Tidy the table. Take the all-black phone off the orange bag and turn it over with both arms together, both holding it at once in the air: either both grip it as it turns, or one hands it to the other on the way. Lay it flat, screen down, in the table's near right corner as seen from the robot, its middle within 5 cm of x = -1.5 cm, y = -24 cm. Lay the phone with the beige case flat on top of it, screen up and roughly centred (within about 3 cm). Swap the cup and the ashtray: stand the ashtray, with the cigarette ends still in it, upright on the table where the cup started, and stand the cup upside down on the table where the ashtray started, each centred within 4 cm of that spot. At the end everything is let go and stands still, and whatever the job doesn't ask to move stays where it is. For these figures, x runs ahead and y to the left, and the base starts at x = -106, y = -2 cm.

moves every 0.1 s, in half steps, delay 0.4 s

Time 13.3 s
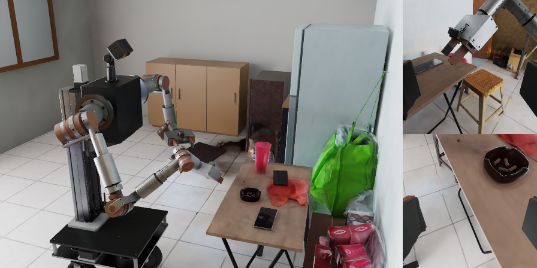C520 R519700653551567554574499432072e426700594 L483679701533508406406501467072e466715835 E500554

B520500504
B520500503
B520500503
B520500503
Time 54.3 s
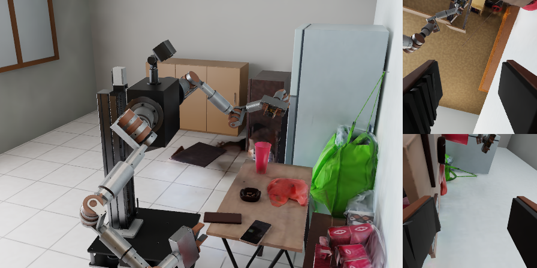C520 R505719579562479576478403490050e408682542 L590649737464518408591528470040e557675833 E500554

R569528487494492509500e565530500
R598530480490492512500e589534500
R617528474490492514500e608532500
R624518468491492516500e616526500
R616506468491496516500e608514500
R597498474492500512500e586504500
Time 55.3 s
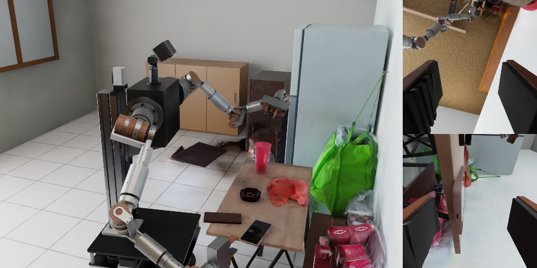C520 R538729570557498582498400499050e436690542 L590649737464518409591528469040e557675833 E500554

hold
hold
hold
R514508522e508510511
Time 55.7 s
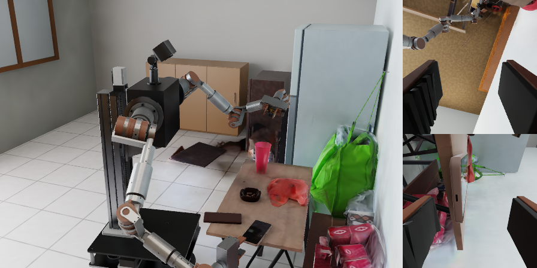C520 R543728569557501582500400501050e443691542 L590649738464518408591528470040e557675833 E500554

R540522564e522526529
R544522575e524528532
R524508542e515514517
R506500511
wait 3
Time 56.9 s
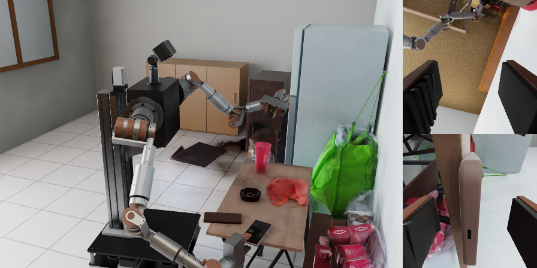C520 R550732580557501582500400501040e446694547 L590649737464518408591528470040e557675833 E500554

R500500500500500500489
R500498500500500500489
hold
hold
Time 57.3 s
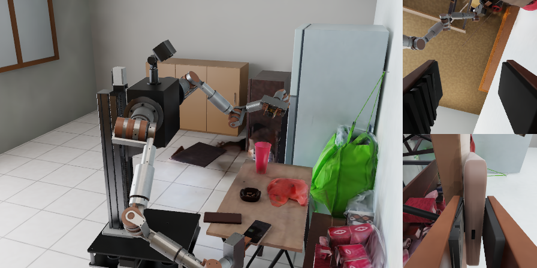C520 R550732580557500582500400501012e445694546 L590649737464518408591528470040e557675833 E500554

R500452500
R500404500
R496390499
R494392499
R494440501
R496486501
hold
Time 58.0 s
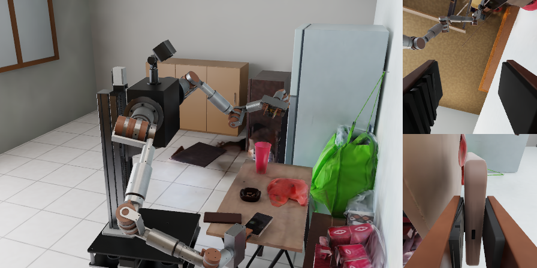C520 R551719580557500582500400500011e441689541 L590649738464518408591528470040e557675833 E500554

hold
hold
hold
R493500507504502497490e489506506
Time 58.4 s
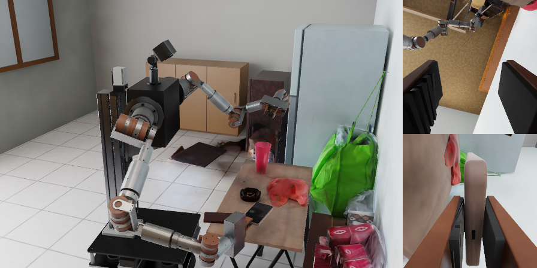C520 R550709580557501582500400501011e436683536 L590649738464518408591528470040e557675833 E500554

R473498527511508492490e459518518
R447498544518516487490e417530534
R424494549522526486490e379530551
R409486537522538488490e349518564
R400480518519544492490e336498571
R399478504514546499490e339476574
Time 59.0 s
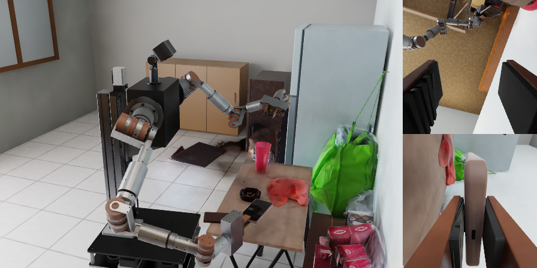C520 R545708585561491578493400494011e426686540 L590649738464518408591528470040e556675834 E500554

R409478492509542504490e358460569
R427484489503534508490e390456557
R454488492501520506490e436468536
R481496497500508502490e476486515
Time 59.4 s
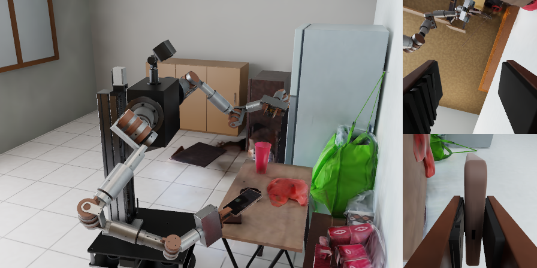C520 R529704590579478557483403485011e402688551 L590649738464518408591528470040e556675834 E500554

hold
hold
hold
hold
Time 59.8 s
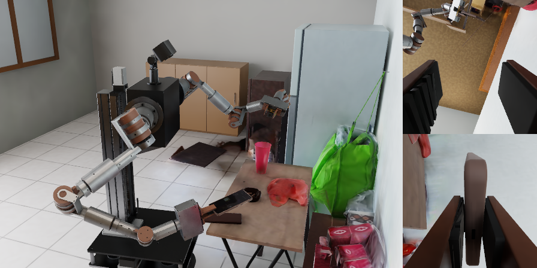C520 R516701588590479539483402486011e381681561 L590649737464518409591528469040e557675833 E500554

R494508503500502500490e495500507
R480526512498510502490e478504535
R464550523499520506490e457508573
R451564540498528509490e445508608
R446568559496534511490e442504635
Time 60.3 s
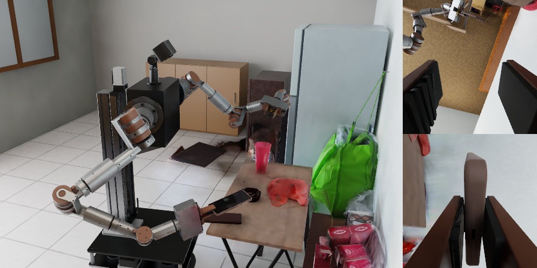C520 R516701588590479538483402487011e379681565 L590649737464518409591528469040e557675833 E500554

R447562577498536513490e448498654
R456550590498536513490e458490667
R468532591498534513490e472484664
R484516586498530511490e486478651
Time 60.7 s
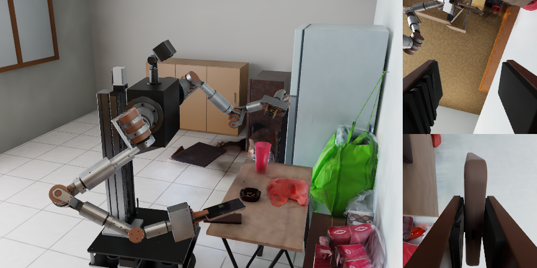C520 R508712595596484524485401493011e372682579 L590649737464518409591528469040e557675833 E500554

R496502574498524509490e498476631
R502496557500518508490e504478599
R504494532501512504490e505484558
R502496512e502494524
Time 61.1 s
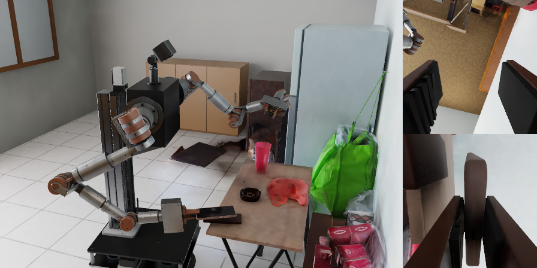C520 R500721615600494497494400500011e364680613 L590649737464518409591528469040e557675833 E500554

hold
hold
hold
hold
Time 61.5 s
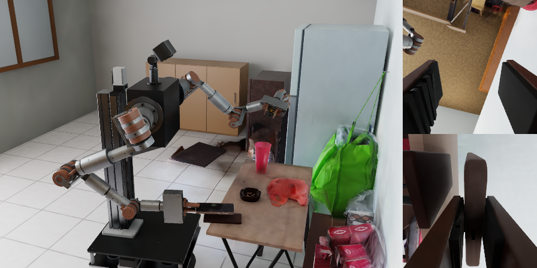C520 R500721623599497488497400500011e364677629 L590649737464518409591528469040e557675833 E500554

R501518504e507508503
R503552507e522526506
R506558509e526532507
R505528505e513516504
R502504500
hold
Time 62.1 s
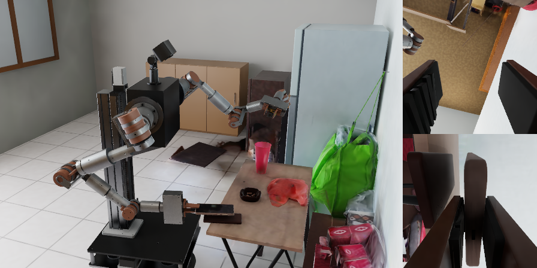C520 R500724624599497488497400500011e365678630 L590649737464518409591528469040e557675833 E500554

hold
hold
R500500500500500500521
R500500500500500500521
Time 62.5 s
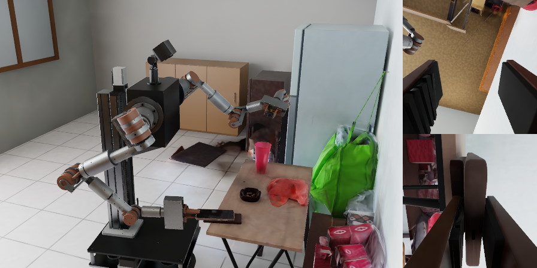C520 R501730625599498488498400500011e368682631 L590649737464518409591528469040e557675833 E500554

R500500500500500500511
hold
hold
hold
hold
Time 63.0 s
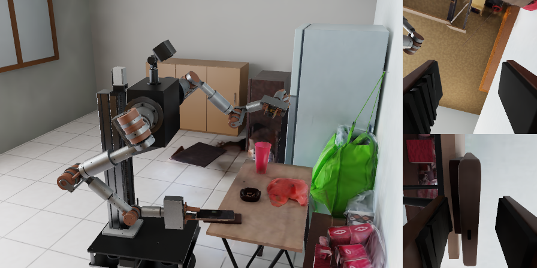C520 R501729625599497488497400500032e367681629 L590649737464518409591528469040e557675833 E500554

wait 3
R477502498498494502500e483486477
R435504492499482506500e457462435
R427504489501480506500e453454425
R460502495499490504500e478476459
R492500500
hold
hold
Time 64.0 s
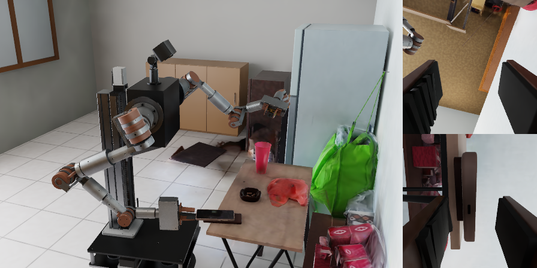C520 R493730624600499496499400500032e364678624 L590649737464518408591528469040e557675833 E500554

hold
R510504500500500500474
R522508500500500500474
R522504500500500498492
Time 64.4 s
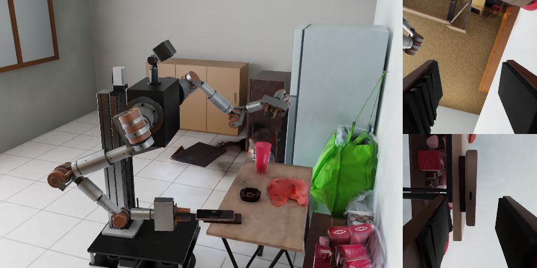C520 R490730623600500498500400501032e361675619 L590649737464518409591528469040e557675833 E500554

R522500500
R526500499e511518482
R528498499e512520477
R529498501
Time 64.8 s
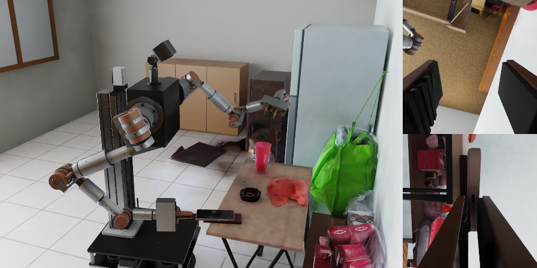C520 R493730623600500498500400501005e363677619 L590649737464518409591528469040e557675833 E500554

R529498501
R531498500
R518498501
R518498499
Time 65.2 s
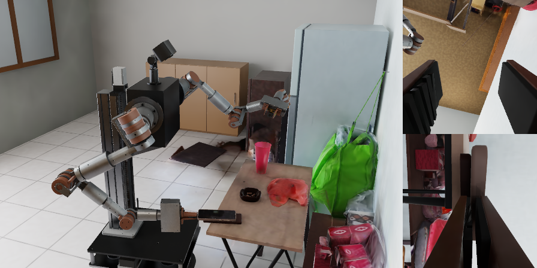C520 R499731623600500498500400501003e365682617 L590649737464518409591528469040e557675833 E500554

R526498499e513516483
R530498498e517520483
R529498501
R529498501
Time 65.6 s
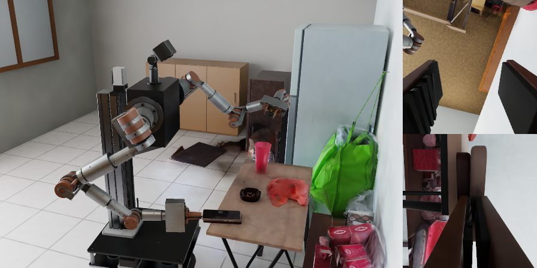C520 R503731623600500498500400501003e368685616 L590649737464518409591528469040e557675833 E500554

R528498499
R520498500
R498490500
R482482499
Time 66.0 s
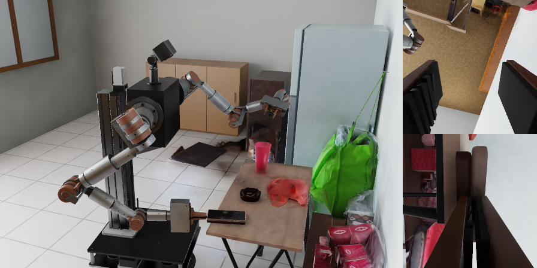C520 R509731623600500498500400501002e371689614 L590649737464518409591528469040e557675833 E500554

R482452499
R486424501e468462480
R492452501e480476481
R496488503
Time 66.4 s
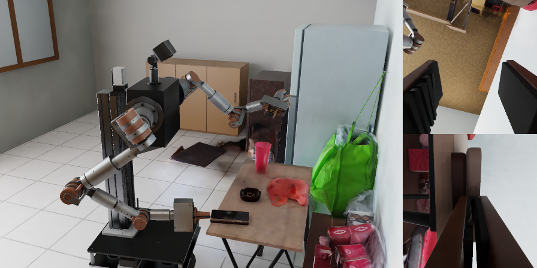C520 R511729623600500498500400501002e372689614 L590649737464518409591528469040e557675833 E500554

hold
hold
R494454501502500500540
R490410502502500502540
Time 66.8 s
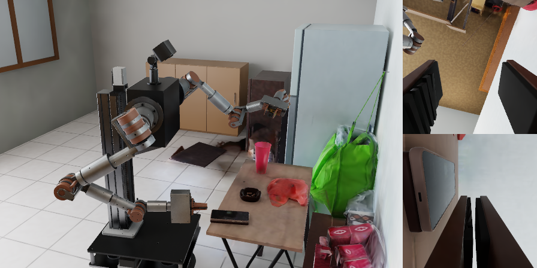C520 R508719623600499498499400501002e367684611 L590649737464518409591528469040e557675833 E500554

R486396503500498502540e670530136
R486394499501498506529e858560078
R484462479494500522516e826542167
R484538460479500541500e755508266
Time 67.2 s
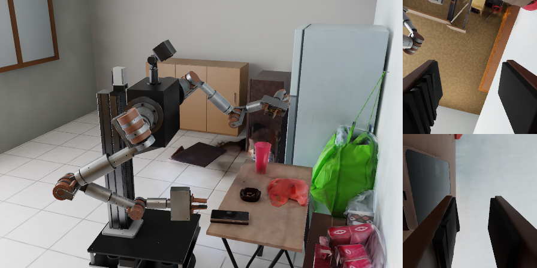C520 R508713623600498497498400501032e369684604 L590649737464518409591528469040e557675833 E500554

R489562465473498538500e656484367
R499518494488494512500
R502500500e511498494
Re511504496
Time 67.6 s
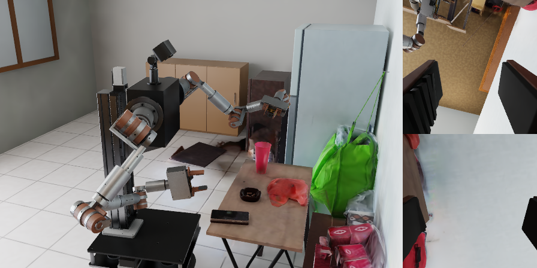C520 R506691625599489496489401492072e393691565 L590649737464518409591528469040e557675833 E500554

Re515508495
Re515508493
Re515508493
L496510491502504498500e503498493
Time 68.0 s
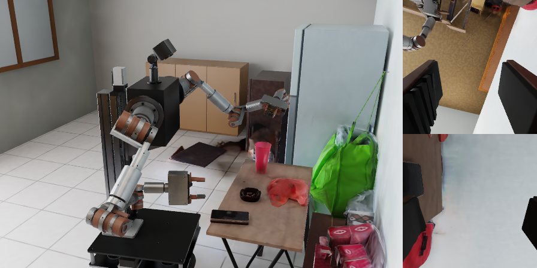C520 R506697623600500499500400501072e410689551 L590648738464518408591528470040e556675834 E500554

L487534464508508488500e506494479
L475566429514514475500e511494459
L459594400520522464500e514490441
L444616384524530453500e517484424
L431630380526540440500e514480410
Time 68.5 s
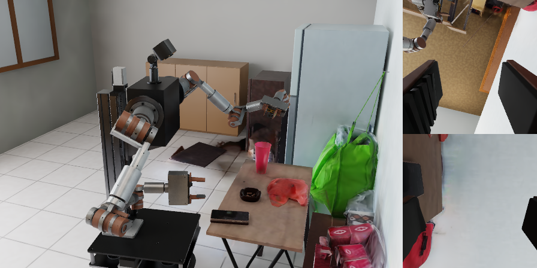C520 R506697623600500499500400501072e410689551 L589651736463520409591526468040e557674832 E500554

L424640384528548432500e512474398
L424638396529558424500e506466391
L435628412526564420500e502460390
L452612425526570418500e494456391
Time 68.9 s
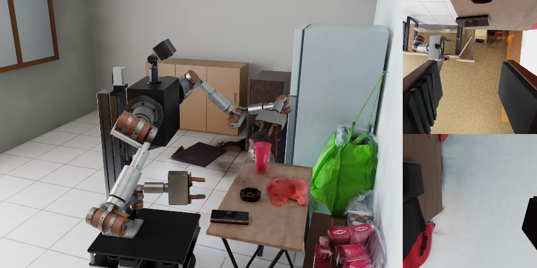C520 R506697623600500499500400501072e410689551 L580673715457546422588504453040e559672819 E500554

L468594439524572420500e489454394
L488568447522568423500e485456405
L502544457520562431500e481458418
L507524462516554444500e482464434
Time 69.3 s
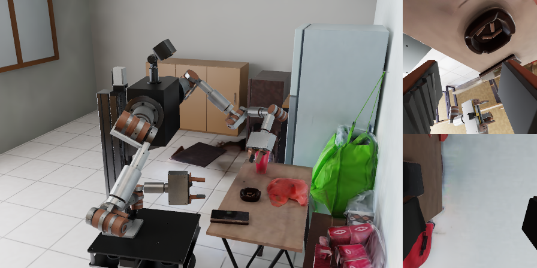C520 R506697623600500499500400501072e410689551 L565705693471586457544472415040e560664794 E500554

L511512470512540457500e485472452
L507504482507522474500e489484472
L501500494502508491500e496494489
hold
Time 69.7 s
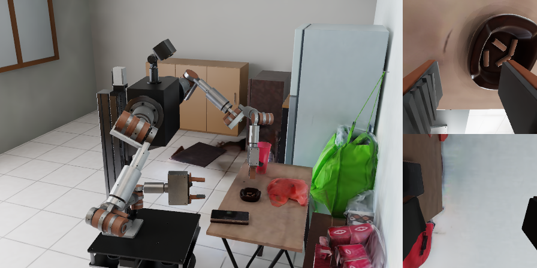C520 R506697623600500499500400501072e410689551 L565715684500597475492476403040e557656778 E500554

hold
hold
hold
L497524496e493510495
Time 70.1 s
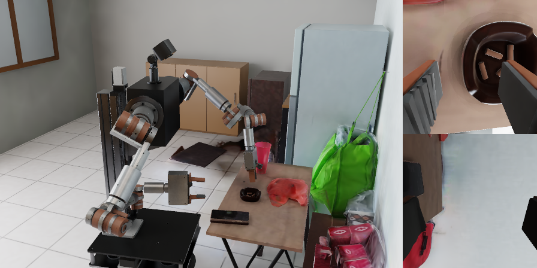C520 R506697623600500499500400501072e410689551 L566716681512597479474483405040e555654773 E500554

L492572489e482532491
L488584492e478538490
L489546498e487520494
L496510501
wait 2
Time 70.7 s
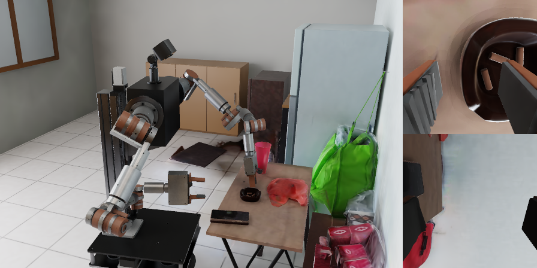C520 R506697623600500499500400501072e410689551 L566725680513597479474482405040e554656772 E500554

hold
L500500498500500500460
L500500500500500500460
L500500500500500500480
L500500500500500500486
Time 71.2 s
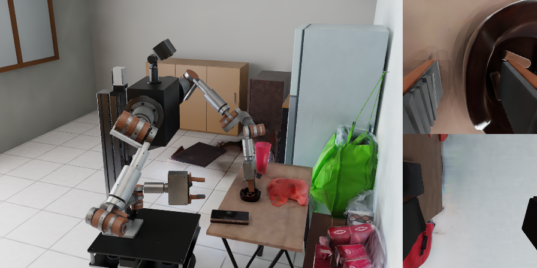C520 R506697623600500499500400501072e410689551 L565729680513597479475483405040e553659772 E500554

L500500500500500500486
L500500500500500500486
hold
hold
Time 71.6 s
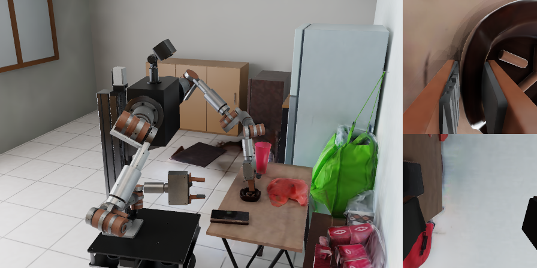C520 R506697623600500499500400501072e410689551 L565729680513597479474483405015e553658772 E500554

L500464500
L500430500
L502414498
L502414498e496488489
L502450498e490506490
L497486492
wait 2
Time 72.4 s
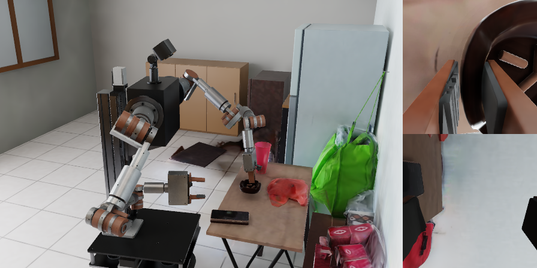C520 R506697623600500499500400501072e410689551 L565716681513597480474484405015e554653771 E500554

hold
L518498511e505496507
L565498541504500499490e522490531
L620494577506498501490e539480556
